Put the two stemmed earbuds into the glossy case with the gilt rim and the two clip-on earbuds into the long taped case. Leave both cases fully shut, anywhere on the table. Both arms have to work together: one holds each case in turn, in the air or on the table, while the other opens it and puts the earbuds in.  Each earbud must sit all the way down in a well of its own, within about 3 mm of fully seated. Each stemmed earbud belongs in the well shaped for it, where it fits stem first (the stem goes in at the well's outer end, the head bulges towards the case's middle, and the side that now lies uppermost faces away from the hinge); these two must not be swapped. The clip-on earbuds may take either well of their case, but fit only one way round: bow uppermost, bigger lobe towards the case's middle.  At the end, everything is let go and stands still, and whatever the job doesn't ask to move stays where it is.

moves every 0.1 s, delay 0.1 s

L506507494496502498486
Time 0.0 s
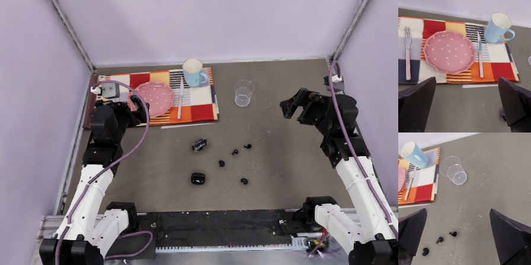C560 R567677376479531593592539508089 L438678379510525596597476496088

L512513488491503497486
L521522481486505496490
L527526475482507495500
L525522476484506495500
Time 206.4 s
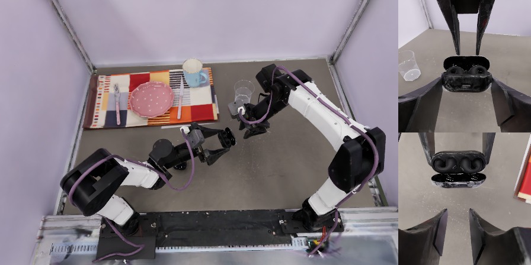C560 R523692358430568480467494594032 L511692352593488536537507407067

R478489492499497509500
R478487489498497507500
R479485487497498506500
R481485487496499505500
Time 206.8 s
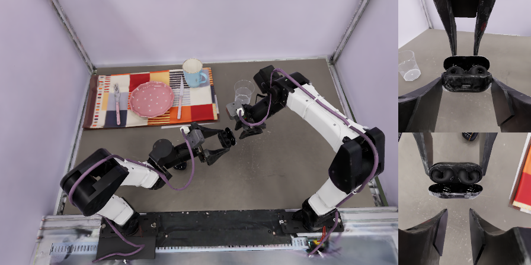C560 R520692358427565479465491593032 L511692352593488536537507407067

R481484489496499504500
R481483490497499504500
R482481491497499504500
R484481491497500504500
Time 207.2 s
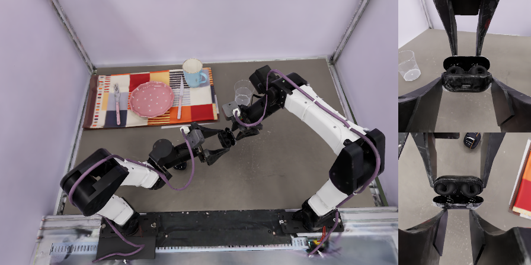C560 R516689355427564478465491593032 L511692352593488536537507407067

R490479493497499504500
R498477495497500503500
R502478496497500503500
R504482495496499502500
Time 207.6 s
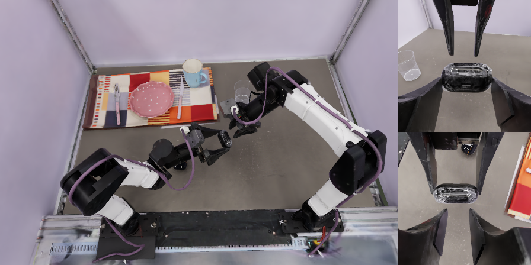C560 R515684355426564479465489593032 L511692352593488536537507407067

R503489494495499502500
R500492494495498502500
R498495494495498502500
R496496494496498503500
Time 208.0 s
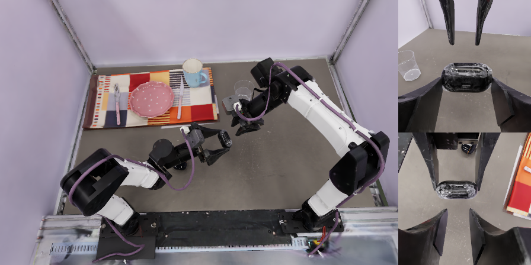C560 R516681355426564479465490593032 L511692352593488536537507407067

R496496495496498503500
R495497495496498503500
R496497496496499503500
R496499498497499502500
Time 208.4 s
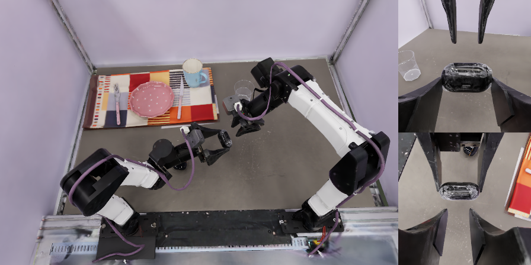C560 R516681354426563478465490593032 L511692352593488536537507407067

R497501499
R499502500
R500502501
hold
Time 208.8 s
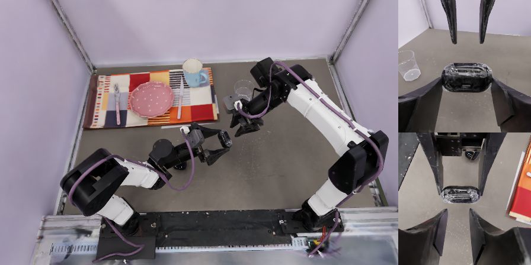C560 R515680353425561476464492593032 L511692352593488536537507407067

hold
hold
R504501504501502500516 L500506500498499503490
R507501507501504500516 L500512500495498507490
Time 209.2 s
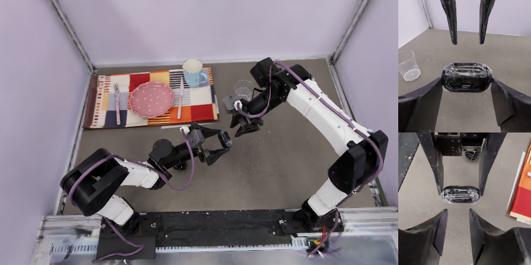C560 R515680353425561476464493593033 L511692352593488536537507407067

R513501511500506500512 L500520500491498514490
R516501514500507500500 L499527501488497519490
R519500515500508500500 L500533501486496523490
R519500514500508500500 L501538503485496526490
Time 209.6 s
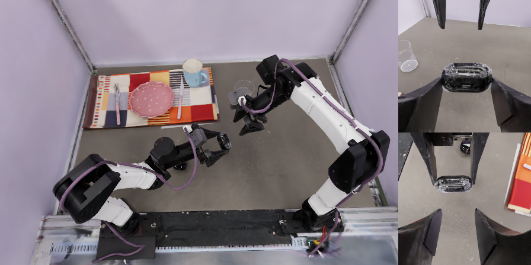C560 R519680358423561481470493595047 L510695351593499537537504407067

R519500513500508500500 L499544502484496529490
R518500512500507500500 L497545501484496530490
R519500512500507500500 L495544500485497530490
R519500512500507500500 L495542498486498530490
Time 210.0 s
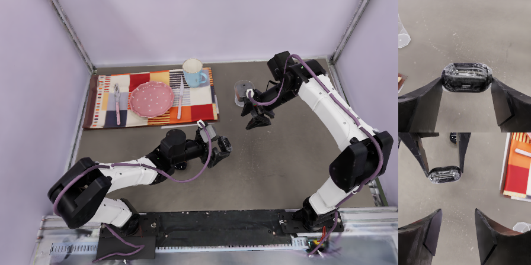C560 R525681363422561488479493597047 L511703352589524538539500408067

R519500512500508500500 L494543498487499530490
R518499513500508500500 L494546497486500531490
R514499510501506500500 L492550495486501532490
R512499509500505500500 L491548495487501532490
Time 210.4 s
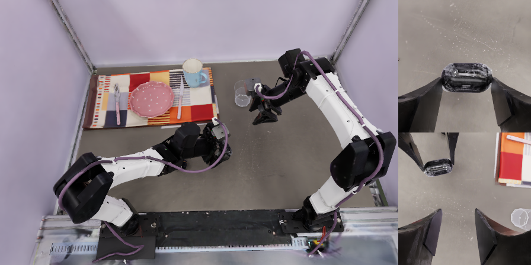C560 R532681368421561495487493599047 L512712352580549534540499408067

R506499505501503500500 L491546494489502528490
R503499503 L490543494491502524490
L490535494493502519490
L492528495495501513490
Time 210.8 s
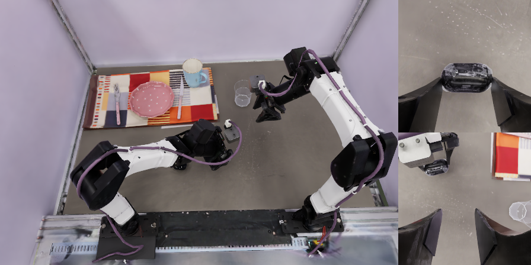C560 R534681369421561497491492599047 L511724352567569527539498408067

L496521497498501508490
L498515498499501505490
L499515498499501504490
L499515499500501503490
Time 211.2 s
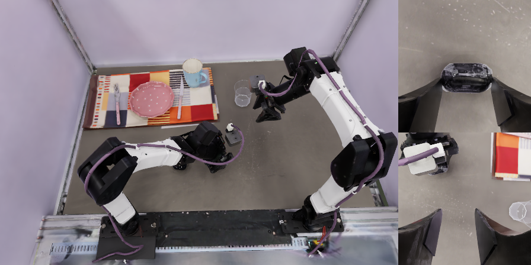C560 R534681369421561497491492599047 L509729351562574525539498408067

L500515499
L500515498
L498517497
L497519496499501503490
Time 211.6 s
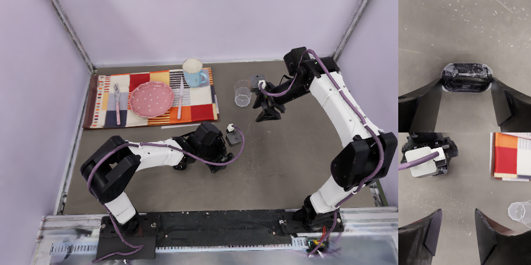C560 R534680370421561498491492599047 L510730351562574525539499408067

L497517496499501503490
L497514496499501503490
L497511497
L497510497
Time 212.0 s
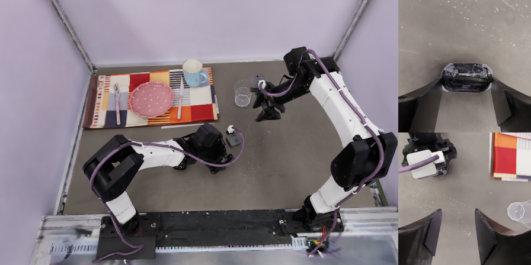C560 R534680370421561498491491599047 L510732351562574525539499408067

L497510496499501503490
L497510496499501503490
L497509496499501503490
L497507497
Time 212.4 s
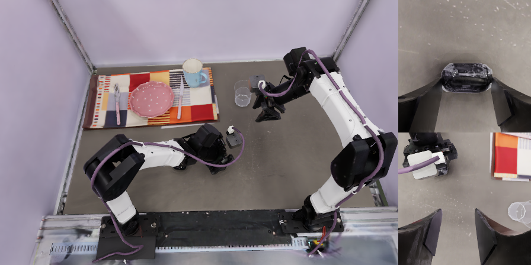C560 R534681370421561498491492599047 L510734351561575525539499408067

L498503498
hold
hold
hold
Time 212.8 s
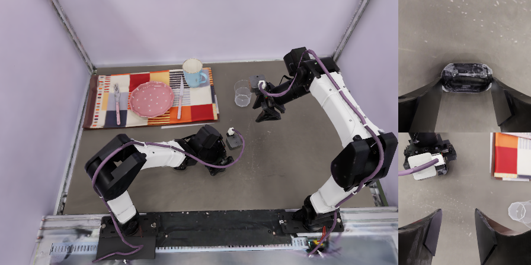C560 R534681370421561498491492599047 L509735351560576524538499407067

hold
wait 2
L500500500500500500516
L500500500500500500515
L500500500500500500515
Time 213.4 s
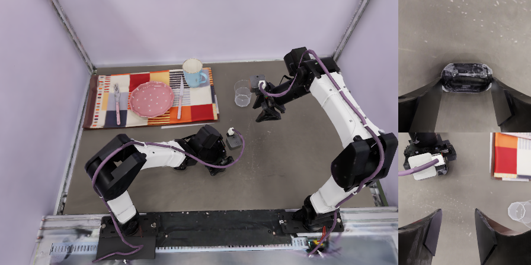C560 R534680370421561498491492599047 L509735351560576524538499407067

hold
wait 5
L499493499
L497487499
L495476498
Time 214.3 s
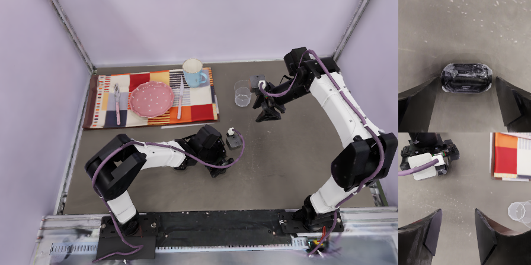C560 R534680370421561498491492599047 L509735350560576524538499407081

L494464498
L493451498
L492443499
L484436497
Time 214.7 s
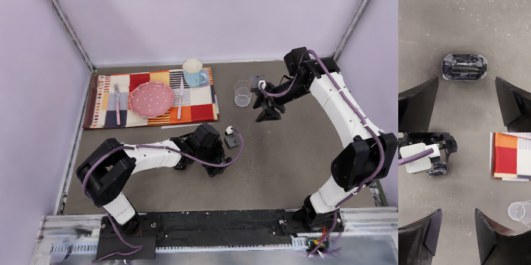C560 R534680370421561498491492599047 L507728349560577524538499407081

L476434493
L474442491
L474452492
L481472494497500501500
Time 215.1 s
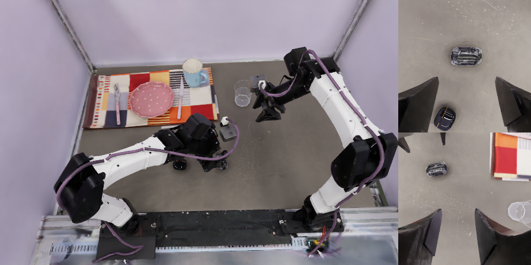C560 R534680370421561498491492599047 L503711347561575526537501407081

L488487494496500502500
L494492496496500501500
L498490499
L500488501
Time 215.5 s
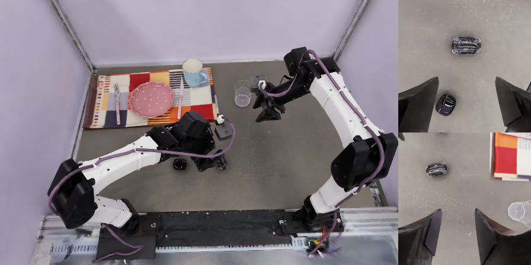C560 R534680370421561498491492599047 L498707345559577525538501407081

L502487503
L502489503
L501493502
L500498500
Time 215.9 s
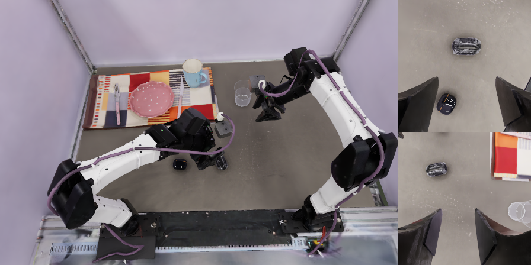C560 R534680370421561498491492599047 L499705346560576524538499408081

hold
hold
hold
hold
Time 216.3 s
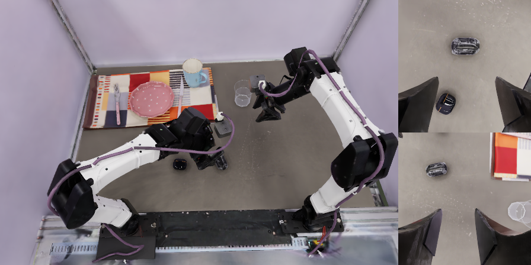C560 R534680370421561498491492599047 L499704346560576523538499407081

hold
hold
hold
hold
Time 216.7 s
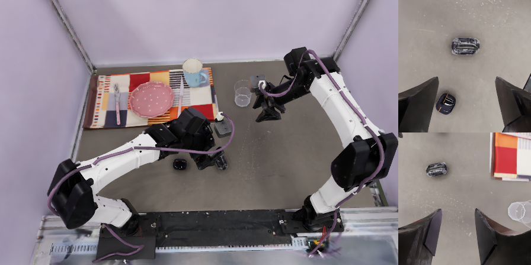C560 R534680370421561498491492599047 L499704346560576523538499407081

hold
hold
hold
hold
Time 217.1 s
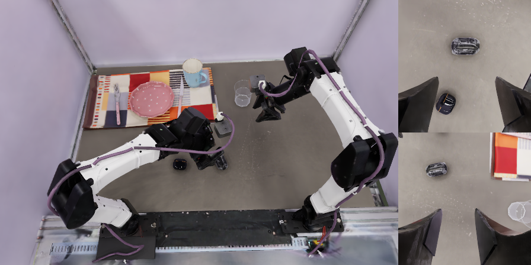C560 R534680370421561498491492599047 L499704346560576523538499407081

hold
hold
hold
hold
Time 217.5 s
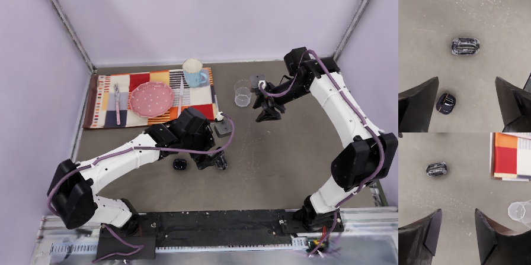C560 R534680370421561498491492599047 L499704346560576523538499407081

done
